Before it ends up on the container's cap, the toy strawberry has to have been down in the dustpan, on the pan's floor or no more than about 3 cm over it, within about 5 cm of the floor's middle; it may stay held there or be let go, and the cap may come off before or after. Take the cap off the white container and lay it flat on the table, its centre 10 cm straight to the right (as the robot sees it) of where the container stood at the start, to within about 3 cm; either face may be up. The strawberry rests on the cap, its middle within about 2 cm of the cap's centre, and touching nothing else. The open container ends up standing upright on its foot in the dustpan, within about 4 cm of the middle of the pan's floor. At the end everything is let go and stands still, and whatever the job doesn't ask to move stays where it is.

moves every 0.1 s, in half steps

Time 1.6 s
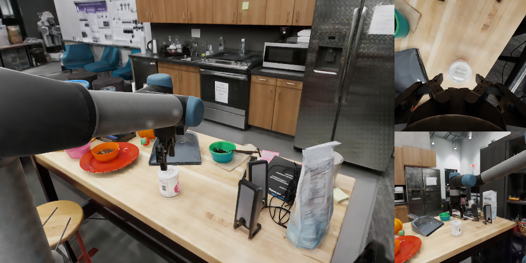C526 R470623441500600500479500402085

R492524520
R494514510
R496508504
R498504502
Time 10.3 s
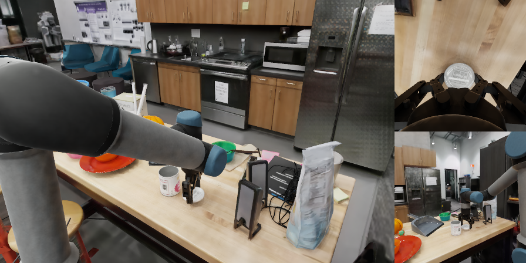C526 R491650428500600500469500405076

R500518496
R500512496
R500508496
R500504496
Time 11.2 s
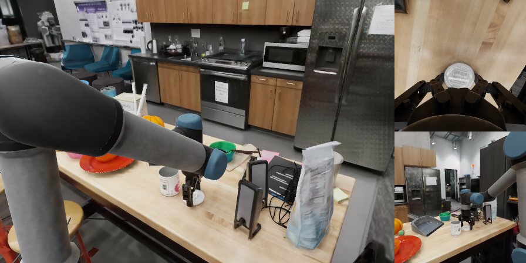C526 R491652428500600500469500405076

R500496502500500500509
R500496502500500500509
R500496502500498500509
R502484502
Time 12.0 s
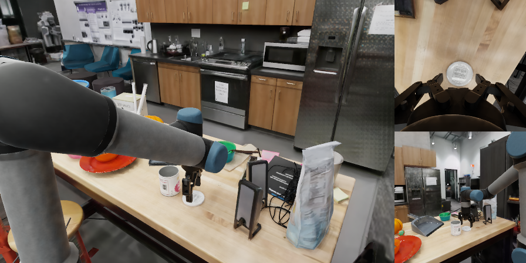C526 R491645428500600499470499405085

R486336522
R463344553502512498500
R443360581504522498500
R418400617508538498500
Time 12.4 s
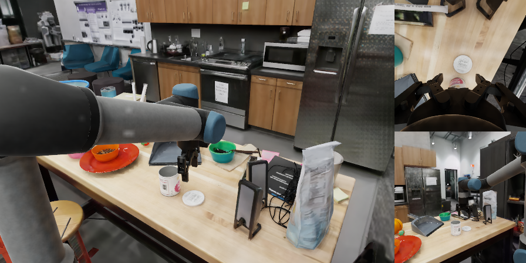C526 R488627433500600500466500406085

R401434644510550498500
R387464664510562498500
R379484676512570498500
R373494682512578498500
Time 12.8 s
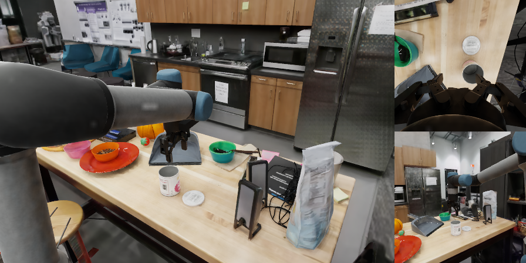C526 R476621452502600504444504417085

R371500684514582496500
R371502686514586496500
R371504686514588496500
R371504686514590496500
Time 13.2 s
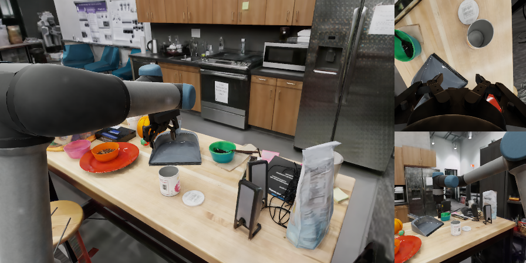C526 R461620474506600508419509442085

R371504686514590496500
R371506686514588496500
R371506686514586496500
R371508684514580496500
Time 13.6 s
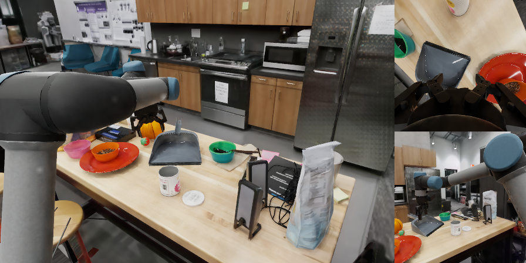C526 R446620496511599510404514476085

R371508684512574498500
R381518672512564498500
R391530660510556498500
R416550630506542498500
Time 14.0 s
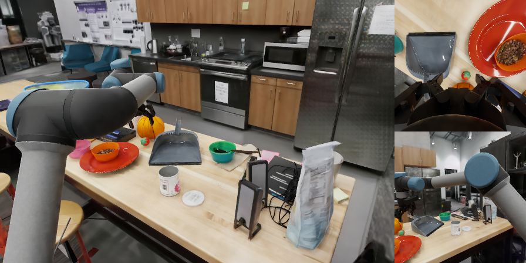C526 R432621518516598512401515505085

R440566601504528498500
R463566569502516500500
R481562542500508500500
R490546524
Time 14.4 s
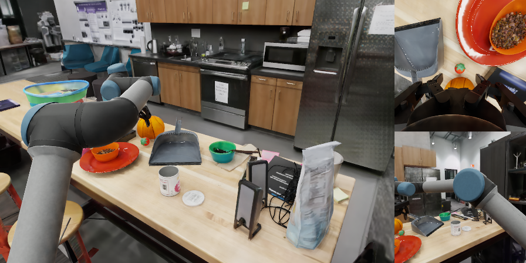C526 R426628527517598511402515514085

R494532514
R496520508
R496512504
R496510502
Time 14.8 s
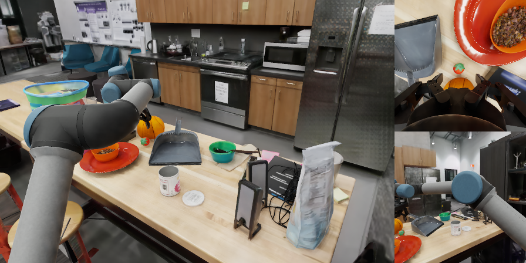C526 R426630528517598511402515514085

R496508502
R498506502
R498506502
hold
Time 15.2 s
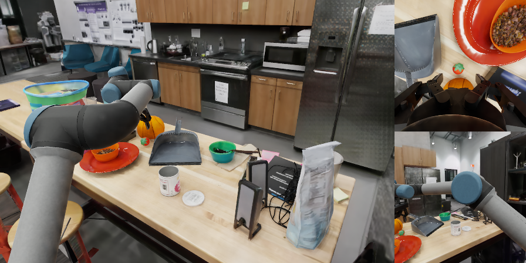C526 R426631529517598511402515514085

hold
hold
hold
hold
R502500500500494500477
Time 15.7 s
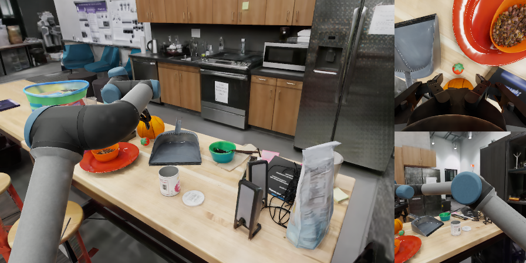C526 R426631529517598511402515514085

R504502500498486502477
R508504500492466504477
R510508500486446506490
R514514500480432508492
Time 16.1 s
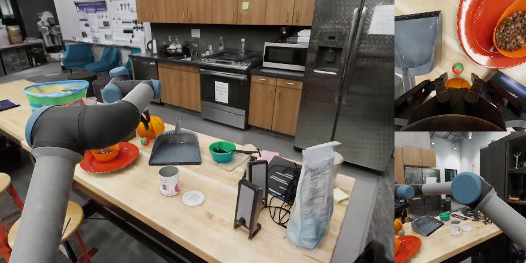C526 R426632529515598510401515502061

R516520500478422508500
R518550502482438506500
R520578504488456506500
R518588504494476504500
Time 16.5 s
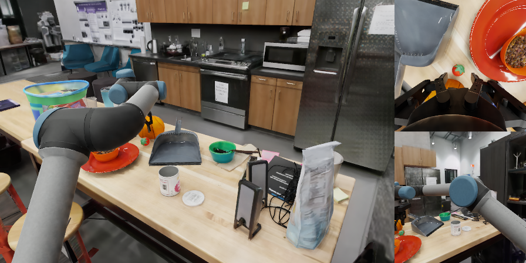C526 R428637529510599506404511475061

R516590504496488502500
R512578502
R510566500
R506546500
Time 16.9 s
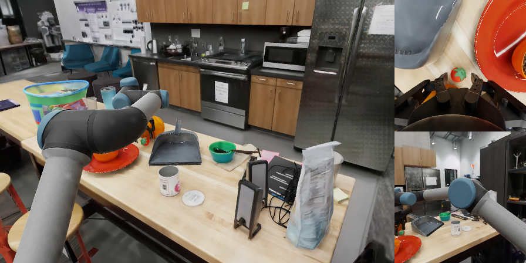C526 R429646530509599506405510471061

R506530498
R504518498
R504512498
R504508498
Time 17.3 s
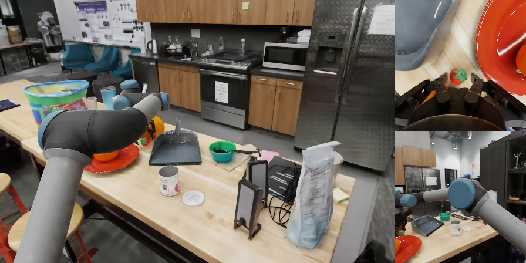C526 R429648530509599506405510471061

R504508498
R504506496
R502504498
hold
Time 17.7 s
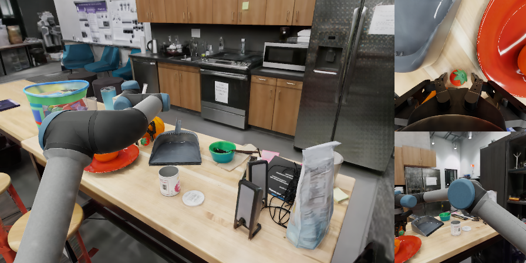C526 R430649530509599505405510471061

hold
hold
hold
R500498500500500500460
R500498500500500500460
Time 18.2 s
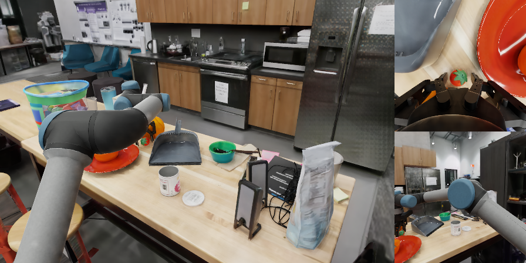C526 R430649530509599505405510471061

R500498500500500500460
hold
R500498500500500500460
R500498500500500500461
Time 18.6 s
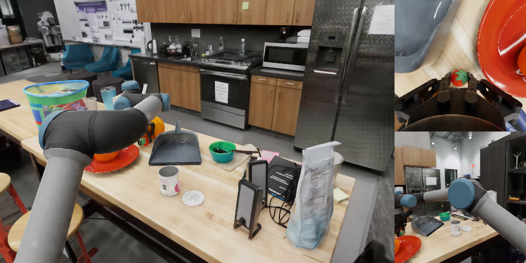C526 R430649530509599505405510471039

R498484500500500500461
R498472500500500500461
R494436498
R492402496
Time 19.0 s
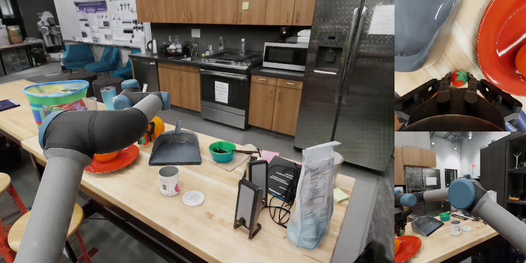C526 R430646529509600504405510471039

R502376488
R514358480
R551376461
R587398446
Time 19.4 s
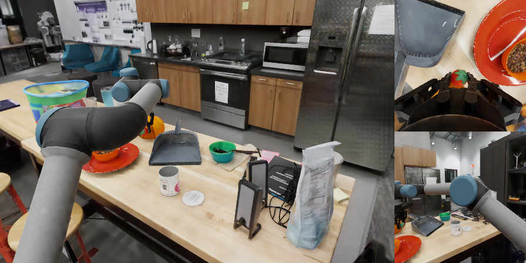C526 R432633527509600504405510471039

R629432432
R659458419
R674480413
R684492409
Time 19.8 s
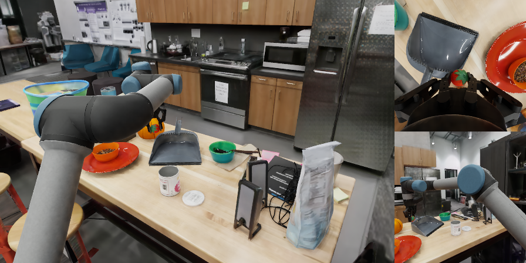C526 R449627518509600504405510471039

R669514417
R651534423
R609562444
R573584461
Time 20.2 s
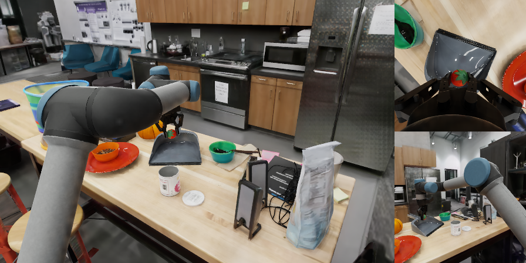C526 R468631510509600505405510471039

R542590477
R522588488
R510574494
R504562496
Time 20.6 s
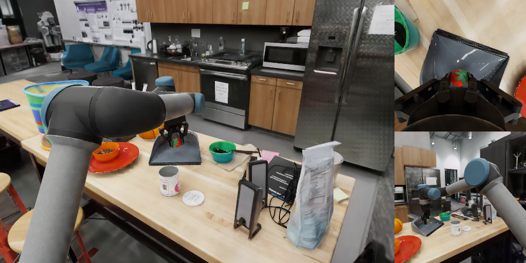C526 R471641508509599505405510471039

R502542498
R502528498
R500516498
R500510498
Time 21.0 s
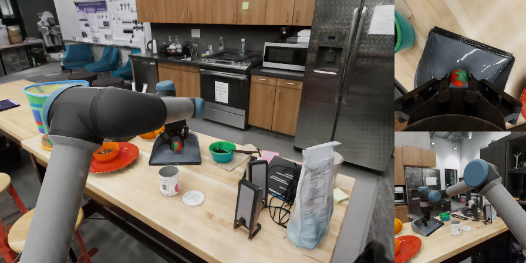C526 R471645508509599505405510471039

R500508498
R500506498
R500506498
hold
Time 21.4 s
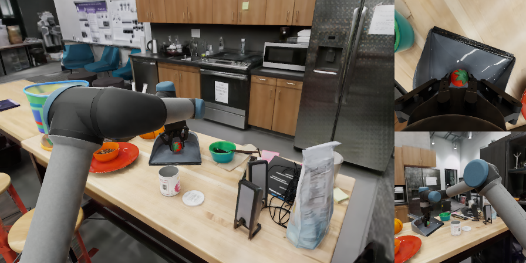C526 R471645507509599505405510471039

hold
hold
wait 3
R500484500
R500470500
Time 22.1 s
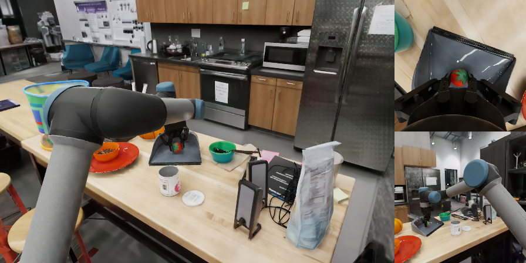C526 R471646507509600505405510471039

R504430488
R508394476
R517374436
R526368400
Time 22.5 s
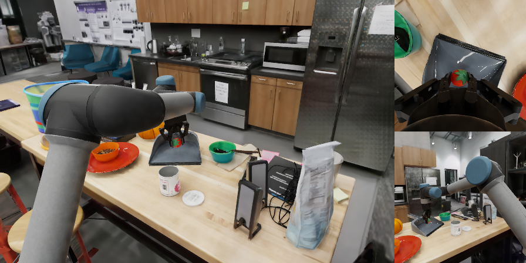C526 R472637504509600504405509471039

R537394355
R545424321
R550452297
R552472283
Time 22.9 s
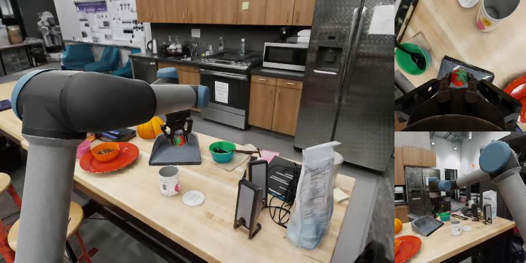C526 R478627484508600504405509471039

R552484277
R552490275
R552492273
R552494275
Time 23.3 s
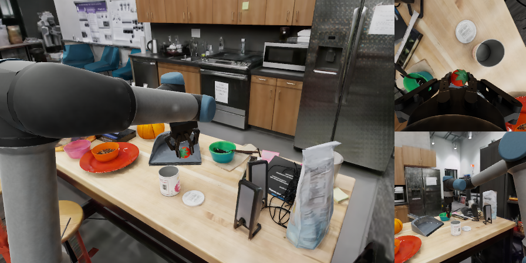C526 R484626457508600505405509471039

R548508291
R545522307
R533552353
R524578396
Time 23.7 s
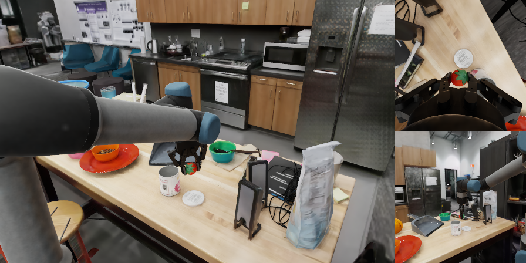C526 R490629434508600505405509471039

R513588436
R507590464
R502578482
R500568492
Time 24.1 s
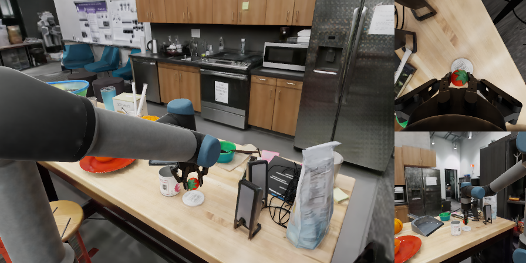C526 R491640428509600505405510471039

R500556496
R500546498
R500530498
R500518500
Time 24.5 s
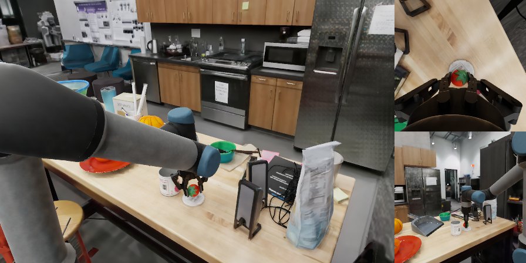C526 R491645428509599505405510471039

R500510500
R500504500
hold
hold
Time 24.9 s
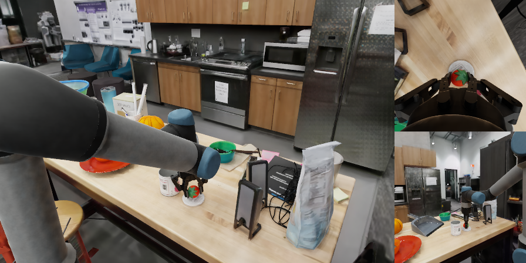C526 R491646428509599505405510471039

hold
hold
R500500500502500500540
R500498500502500500540
R500498500502500500540
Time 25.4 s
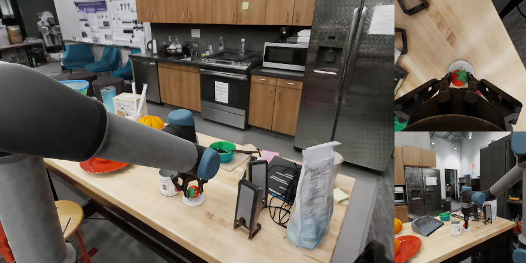C526 R491647428509599505405510471043

R500498500500500500540
R500486500500500500539
R500474500500500500523
R500440500500500500508
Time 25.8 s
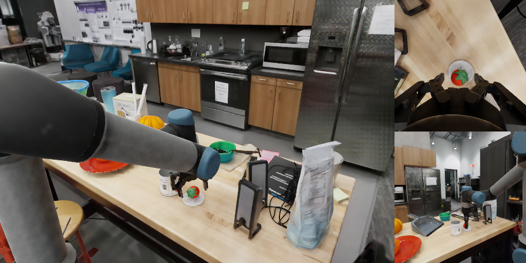C526 R491645428508599506405510471082

R502410502500500500506
R496382506
R490362508
R466376523498500502500
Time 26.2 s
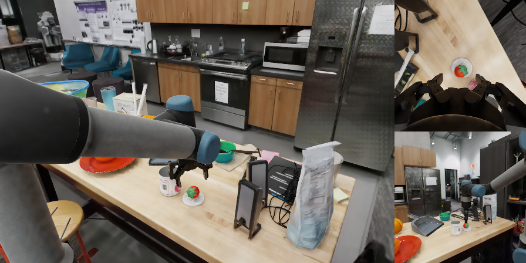C526 R491633428508600505405509471085

R441394535496500506500
R413430552494500510500
R393462562490500512500
R393484562490500512500
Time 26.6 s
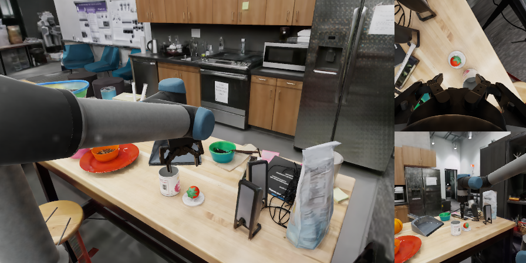C526 R482624433505600503405506471085

R399498560492500512500
R419504547494500508500
R439504537496500506500
R458504525
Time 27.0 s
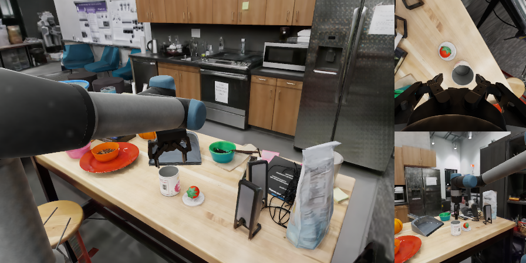C526 R472624439501600501404501471085

R474502516
R486500510
R492500506
R496500504
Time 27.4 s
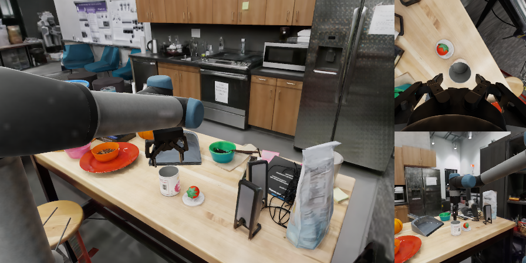C526 R470624440500600500404500471085

hold
hold
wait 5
R500510498
R500522498
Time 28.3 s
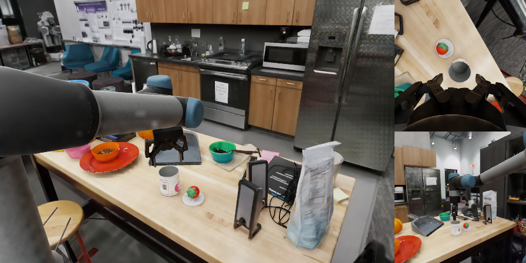C526 R469624441500600500404500471085

R498540498
R498556498
R498566496
R498572496
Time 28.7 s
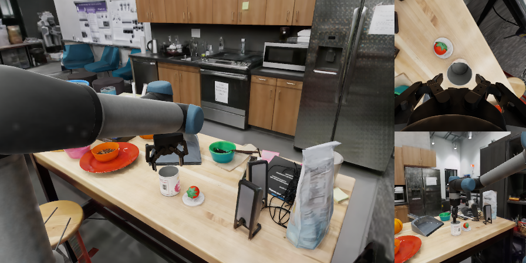C526 R469630441500600500404500471085

R498564496
R498556496
R498540498
R498526498
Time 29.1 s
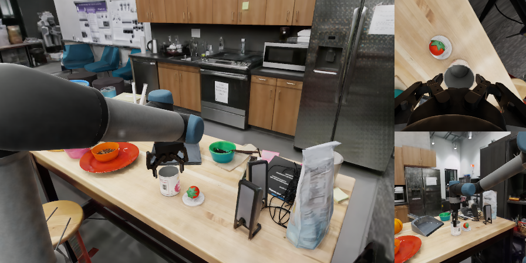C526 R469636441500600500404500471085

R498516498
R498510498
R500506496
R500504496
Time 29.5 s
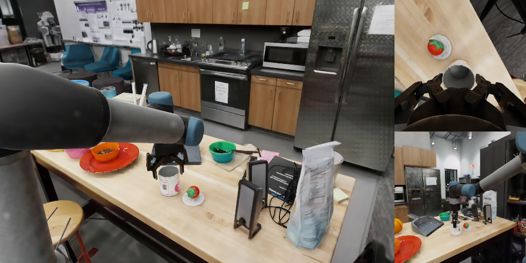C526 R469637441500600500404500471085

hold
hold
hold
hold
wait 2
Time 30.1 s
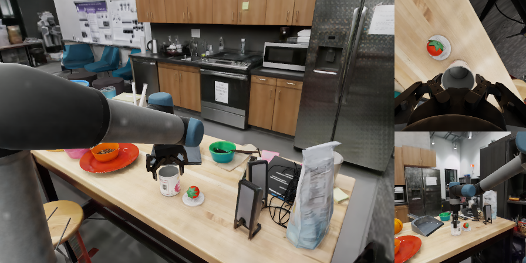C526 R469638440500600500404500471085

R500498502500500500465
R500496502500500500465
R500496502500500500465
hold
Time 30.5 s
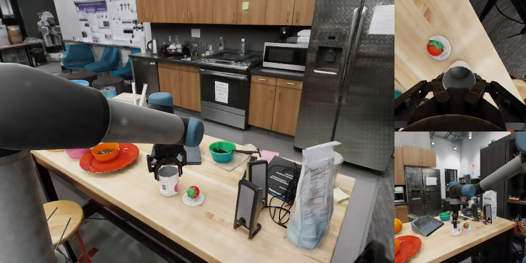C526 R469638440500600500404500471071

R500494500500500500479
R500492502500500500478
R500480502500500500478
R500470502
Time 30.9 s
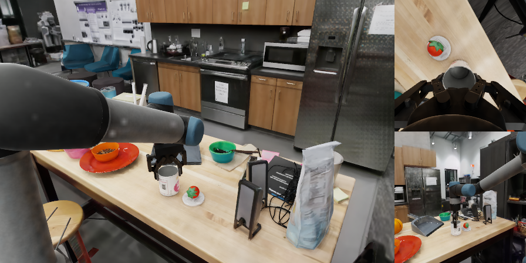C526 R469637440500600499404500471071

R500440514
R502416524498500500490
R503414562
R504420594494500500490
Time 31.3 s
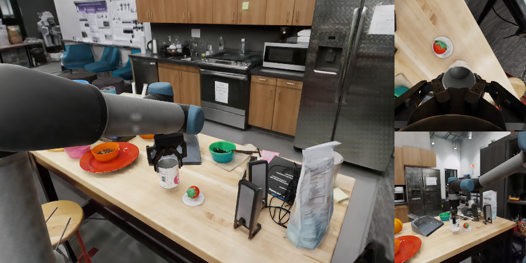C526 R469629443500600499404499471071

R504444638494500500490
R505466670492500500490
R505484694490498500490
R506494708490498500490
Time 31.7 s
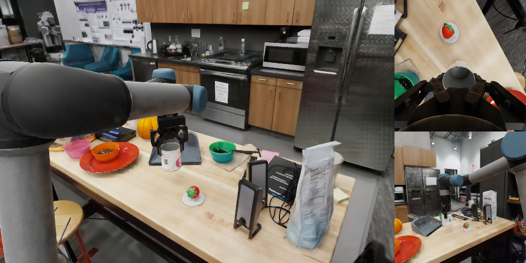C526 R470623462500600496404498471071

R506500714490498500490
R504504716490500500490
R504506708490500500490
R504506698490500500490
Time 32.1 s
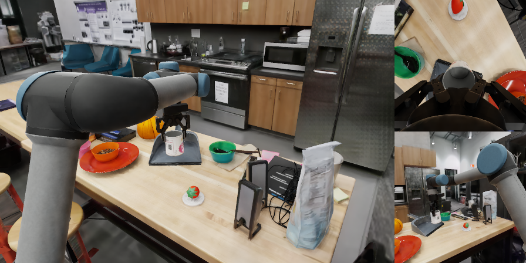C526 R472622487500600492404497471071

R501516672492500498490
R501526648494500498490
R500546604
R497562568496500500490
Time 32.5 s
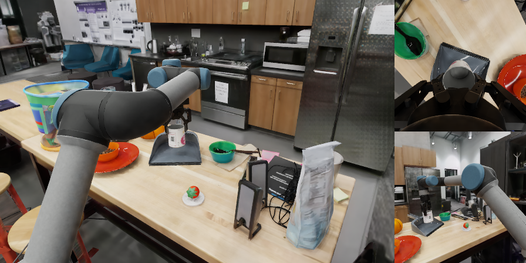C526 R472625506500599489404497471071

R497564538
R496562520
R496552512
R496546508
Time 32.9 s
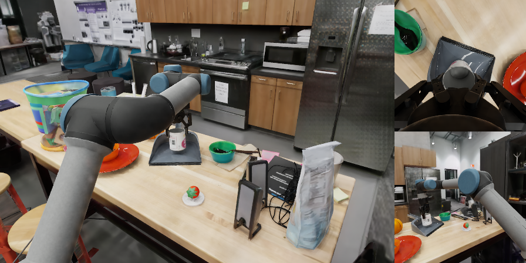C526 R472631509500599488404496471071

R496534504
R496526502
R494518502
R494514500
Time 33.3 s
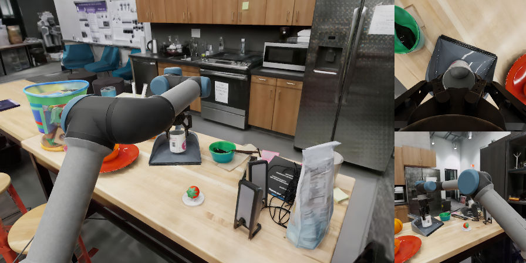C526 R472633509500599488404497471071

R494512500
R496512500
R496510502
R496508502
